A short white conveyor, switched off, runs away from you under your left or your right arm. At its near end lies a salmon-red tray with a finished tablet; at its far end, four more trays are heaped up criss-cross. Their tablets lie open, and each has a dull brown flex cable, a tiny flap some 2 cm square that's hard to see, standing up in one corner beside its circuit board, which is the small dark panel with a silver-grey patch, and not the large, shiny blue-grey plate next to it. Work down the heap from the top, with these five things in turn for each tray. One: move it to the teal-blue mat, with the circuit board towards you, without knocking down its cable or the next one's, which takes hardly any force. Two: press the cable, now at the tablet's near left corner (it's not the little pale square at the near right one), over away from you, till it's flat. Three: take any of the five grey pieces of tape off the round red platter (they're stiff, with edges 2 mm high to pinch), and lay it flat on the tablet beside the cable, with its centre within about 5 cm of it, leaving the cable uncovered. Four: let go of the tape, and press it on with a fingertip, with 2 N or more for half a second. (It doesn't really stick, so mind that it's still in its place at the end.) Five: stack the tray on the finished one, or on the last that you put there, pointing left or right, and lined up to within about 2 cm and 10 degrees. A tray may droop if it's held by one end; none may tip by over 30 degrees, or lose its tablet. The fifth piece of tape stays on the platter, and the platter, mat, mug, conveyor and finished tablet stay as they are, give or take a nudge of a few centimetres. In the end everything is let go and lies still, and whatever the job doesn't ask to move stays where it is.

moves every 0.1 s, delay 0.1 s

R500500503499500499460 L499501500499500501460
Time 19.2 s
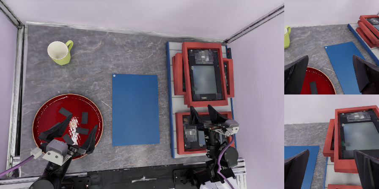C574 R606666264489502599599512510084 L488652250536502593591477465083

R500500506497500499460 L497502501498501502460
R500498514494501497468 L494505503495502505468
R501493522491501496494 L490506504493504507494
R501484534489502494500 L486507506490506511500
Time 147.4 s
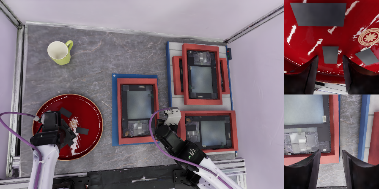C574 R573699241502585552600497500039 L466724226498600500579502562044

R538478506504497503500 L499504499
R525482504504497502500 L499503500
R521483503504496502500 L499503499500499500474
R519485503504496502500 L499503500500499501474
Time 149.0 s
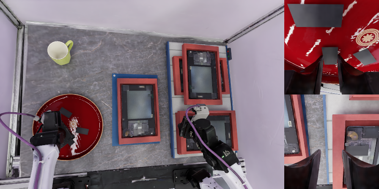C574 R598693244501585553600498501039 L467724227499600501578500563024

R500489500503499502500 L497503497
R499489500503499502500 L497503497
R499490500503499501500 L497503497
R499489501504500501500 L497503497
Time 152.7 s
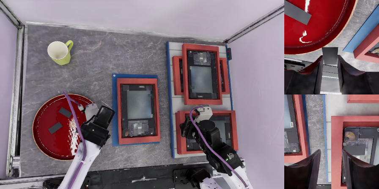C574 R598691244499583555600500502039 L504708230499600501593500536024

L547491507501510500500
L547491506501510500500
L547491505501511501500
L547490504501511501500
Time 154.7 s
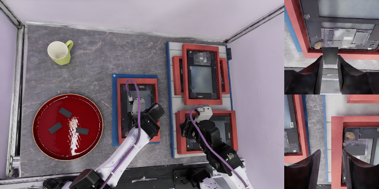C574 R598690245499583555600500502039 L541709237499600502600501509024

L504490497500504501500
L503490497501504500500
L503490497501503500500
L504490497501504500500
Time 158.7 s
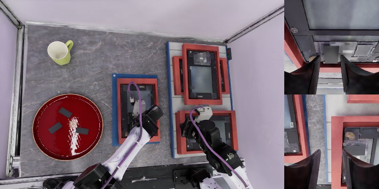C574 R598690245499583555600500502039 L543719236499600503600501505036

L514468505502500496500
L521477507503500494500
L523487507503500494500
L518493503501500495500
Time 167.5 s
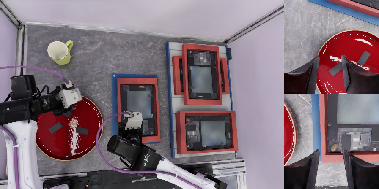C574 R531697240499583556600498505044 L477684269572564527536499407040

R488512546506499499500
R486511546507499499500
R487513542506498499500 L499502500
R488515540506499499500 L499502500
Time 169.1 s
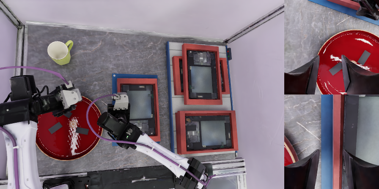C574 R522716260499578562600497505044 L477684269571565527536499407040

R508515503499500497500
R509514503499500497500
R508512503499500497500
R508509503
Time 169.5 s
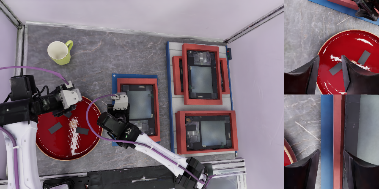C574 R522718260500578562600496505044 L477684269571565527536499407040

R508509503
R508509503
R508508503
R508508503
R508508501
R508508500
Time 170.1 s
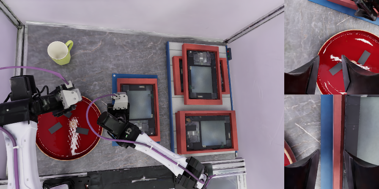C574 R522718261500578563600496505044 L477684269571565527536499407040

R508508499497500498500
R507508498497500498500
R507508497497500498500
R507508497497500498465
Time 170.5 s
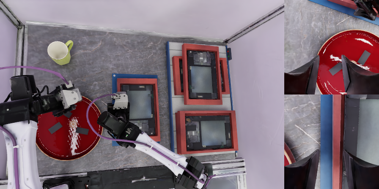C574 R522718262500577564600496505044 L477684269571565527536499407040

R507507497497500498465
R506506496497500500475
R501501496
R501500496
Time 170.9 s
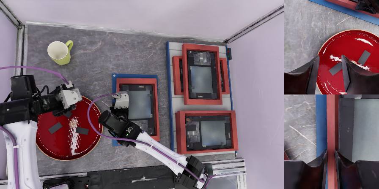C574 R524719262502577563600494504013 L477684269571565527536499407040

R501500496
R502503495498499501514
R502506494
R502506494498499501496
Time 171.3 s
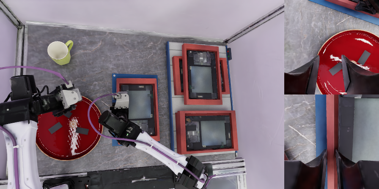C574 R524720262501577564600495504020 L477684269571565527536499407040

R504505493497499499489
R502503494497499500492
R500501494497499501500
R499498494
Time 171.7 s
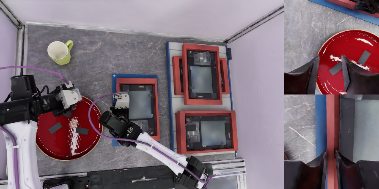C574 R524720263501576565600495504014 L477684269571565527536499407040

R499498494497499501485
R500498494497499501485
R500499494497499501487
R500499494497499501488
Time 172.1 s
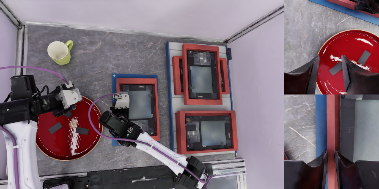C574 R524720263501576565600495504013 L477684269571565527536499407040

R500498494497499501488
R500499494
R500499494
R500499494
R500499495
R500498495
R500498496
R500498496
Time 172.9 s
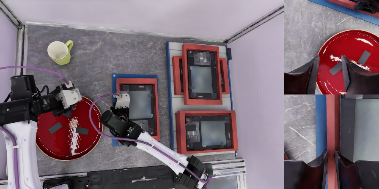C574 R524720263500577564600496504013 L477684269571565527536499407040

R501498497
R501498498
R501498499
R500498499
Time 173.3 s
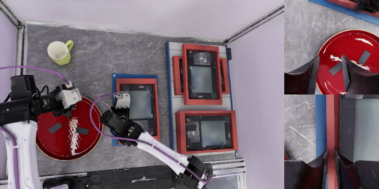C574 R524720262500578563600497504013 L477684269571565527536499407040

hold
R500496501502500500490
R499493503
R497485508506501501490
R495476514509502503490
R494462517511503504490
R493448521513503505490
R494430520513503505490
R492432521514503506490
R491418521515503508490
R491429520515503508490
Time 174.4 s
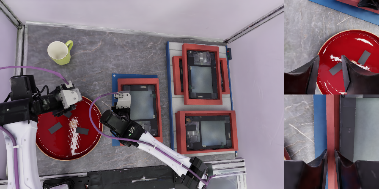C574 R526714261502579562600494505013 L477684269571565527536499407040

R494419513515503507490
R495411507515503506490
R495420508514503506490
R498413503515504507490
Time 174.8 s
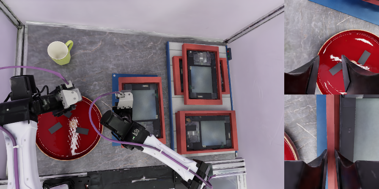C574 R525703260501579562600495505013 L477684269571565527536499407040

R504411499515506506490
R506425502514506505490
R513429505515509505490
R523438507515512504490
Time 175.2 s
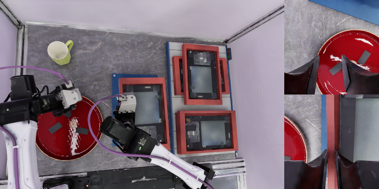C574 R525688256499578562600497506013 L477684269571565527536499407040

R536448512514517504490
R543452517515521505490
R549457522516523506490
R555466525516525504490
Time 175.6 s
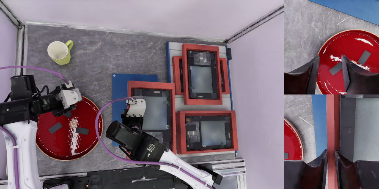C574 R533682252505579561600496496013 L477684269571565527536499407040

R556473527516526503490
R554477526516525502490
R551477525516525502490
R552476524516524502490
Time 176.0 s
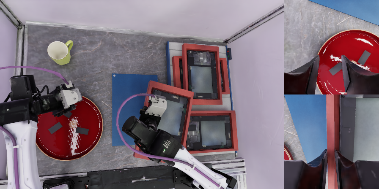C574 R549681254518578559597496475013 L477684269571565527536499407040

R552474525516524502490
R555476523515524501490
R555476523515523500490
R555478522515523499490
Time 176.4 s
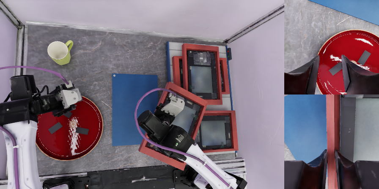C574 R563681256529578555590499456013 L477684269571565527536499407040

R556479521514523498490
R556480520514522497490
R557480519514522497490
R557481518513522496490
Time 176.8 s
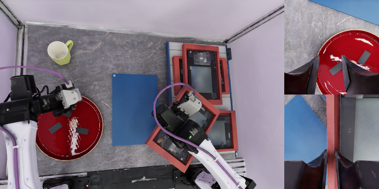C574 R578681258539578549578500438013 L477684269571565527536499407040

R557480518513522496490
R557481518513522495490
R558483517512521494490
R559483516511521493490
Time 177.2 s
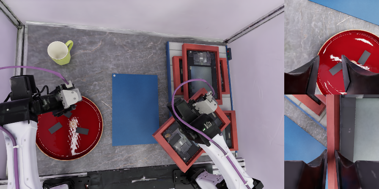C574 R592680259548578541563501423013 L477684269571565527536499407040

R559482516511520493490
R560482515511520493490
R560482512510520492490
R560482510510519492490
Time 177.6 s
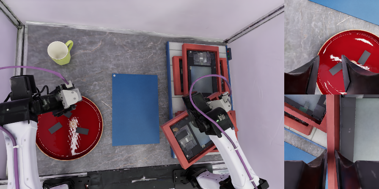C574 R607681261555578530546502411013 L477684269571565527536499407040

R559482507510518491490
R560482504509517491490
R560482502509516490490
R560482500509516490490
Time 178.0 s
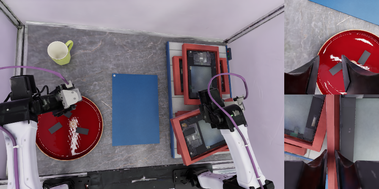C574 R621681261559578520529503404013 L477684269571565527536499407040

R557485500508515490490
R553488502508514490490
R545496505506512490490
R538504507505510490490
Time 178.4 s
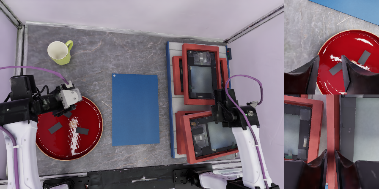C574 R635681257562578510514502401013 L477684269571565527536499407040

R529512510504508490490
R524519512503507491490
R520521514502506491490
R519522515502505491490
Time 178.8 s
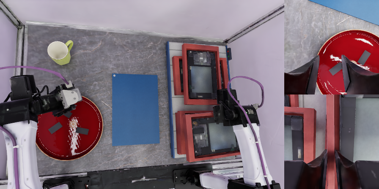C574 R639687255563578504506500400013 L477684269571565527536499407040

R517516516502504491490
R515513514502503492490
R513509513502502493490
R512510510502502494490
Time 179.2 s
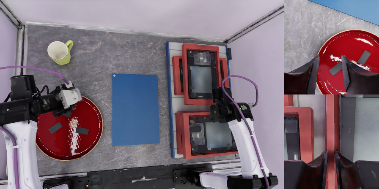C574 R640693256563578501504498400013 L477684269571565527536499407040

R511510509501502495490
R510509508500502496490
R508508509500502497490
R507508508500501497490
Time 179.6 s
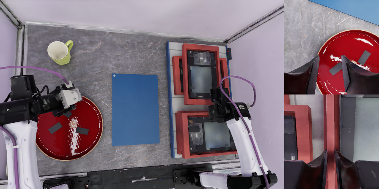C574 R639696256562579499503497400013 L477684269571565527536499407040

R507508508500501497490
R508508507500501496490
R509506508500501496490
R509506508500501496490
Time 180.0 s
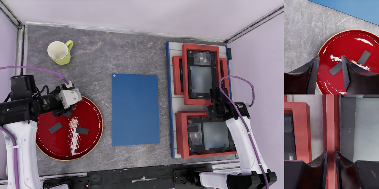C574 R639697256561579498502496400013 L477684269571565527536499407040

R509505508500501496490
R509505508500501496490
R508505508500501496490
R508504508500501496490
R508502508501501496490
R508502507501501496490
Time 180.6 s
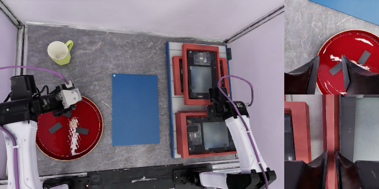C574 R639698256561579497502495400013 L477684269571565527536499407040

R508502507502501496490
R508502507502500496490
R506496508504500496490
R504490509505500497490
R504490509505500497514
R504490509505500497508
R504490509505500497507
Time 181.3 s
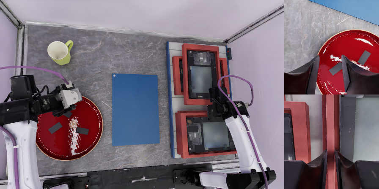C574 R639698256561579497502495400023 L477684269571565527536499407040

R504490509505500497500
R504491508505500497500
R503493507504500498500
R502495505503500498500
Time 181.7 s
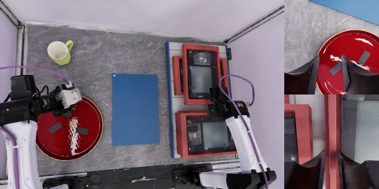C574 R640697257562578498502496400021 L477684269571565527536499407040

R501492505504500499500
R500490504504500499500
R499482503505500499500
R499473501507500499500
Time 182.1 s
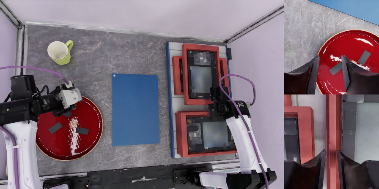C574 R640695257563578499502497400021 L477684269571565527536499407040

R497465503508498499500
R496459503509496499500
R493462507506490499519
R489469510502485499519
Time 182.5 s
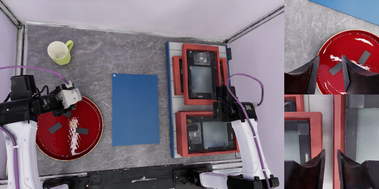C574 R641686260564576507503507400023 L477684269571565527536499407040

R483480517499478499514
R480488523497474498500
R479493529497471498500
R478495535498469499500
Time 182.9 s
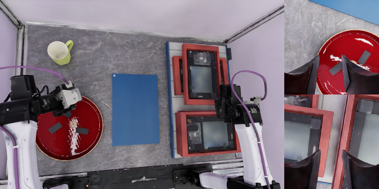C574 R638680265564575518520506402039 L477684269571565527536499407040

R477496539498468499500
R475499541497467500500
R472502543497466501500
R470504544496466501500
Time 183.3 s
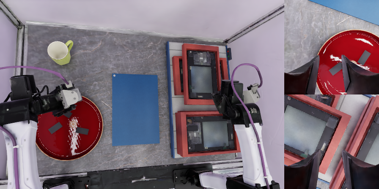C574 R635676274560573533545504411039 L477684269571565527536499407040

R469504544497465502500
R468503545497465502500
R468502545498464502500
R467502545498464502500
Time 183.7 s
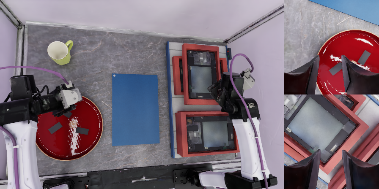C574 R630676285551573545567499426039 L477684269571565527536499407040

R466502545498464502500
R466502545499463502500
R466502545499463502500
R467502542499464502500
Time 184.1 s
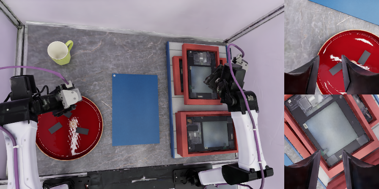C574 R625675296537574556585496448039 L477684269571565527536499407040

R472501533500472503500
R474502529500474503500
R476502525500476503500
R476501525500477504500
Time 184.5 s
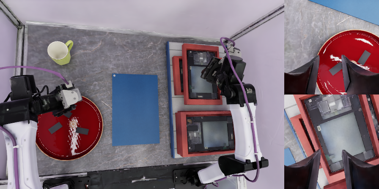C574 R620675305524575562595494470039 L477684269571565527536499407040

R478504519499480504500
R480507515498483504500
R483507512498485504500
R484506512499486504500
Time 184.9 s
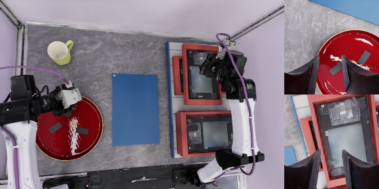C574 R617674310516575564598494483039 L477684269571565527536499407040

R484506512499486504500
R485506510499488504500
R485505511499488504500
R485506510499489504500
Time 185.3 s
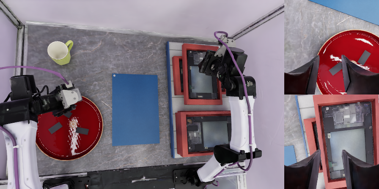C574 R616674312511575565599493491039 L477684269571565527536499407040

R487506508499490504500
R488507506499492504500
R489507504499493504500
R489505505500494505500
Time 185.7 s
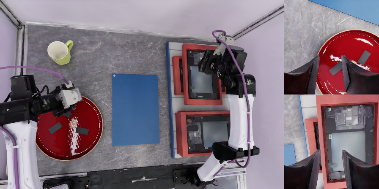C574 R615674313509576564600493495039 L477684269571565527536499407040

R489505506500494505500
R489505506501494505500
R490504505501495504500
R492503504501497503500
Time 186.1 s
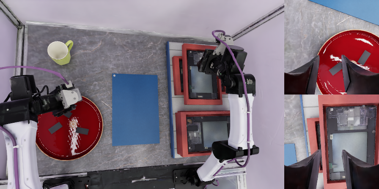C574 R613674314505576565600495498039 L477684269571565527536499407040

R495503503
R497504502
R498505501
R499504500
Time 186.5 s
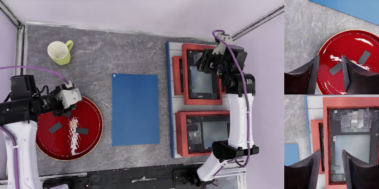C574 R612675315503576565600497500039 L477684269571565527536499407040

hold
hold
hold
hold
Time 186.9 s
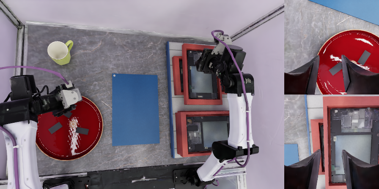C574 R612675315502576565600497500039 L477684269571565527536499407040

R500504498499500500506
R499508497499500500506
R496519495
R494523493499500500500
R493520493
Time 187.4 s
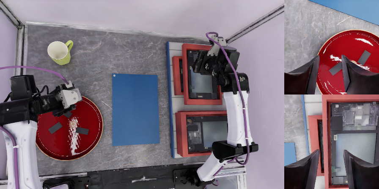C574 R612685314503580560600496500045 L477684269571565527536499407040

R490509497506499500500
R490502501509499501500
R491497505511500501500
R493494507510500501500
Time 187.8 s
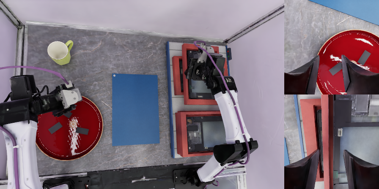C574 R611700310503583555600496501045 L477684269571565527536499407040

R495492506509501501500
R495489506509501500500
R495490504507500500500
R496492501505500500500
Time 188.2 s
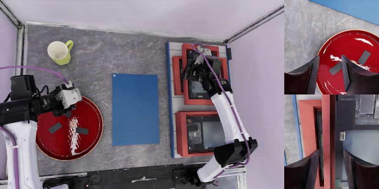C574 R611703311502581559600496501045 L477684269571565527536499407040

R496495500503500500500
R496498497
R496501495
R496503493
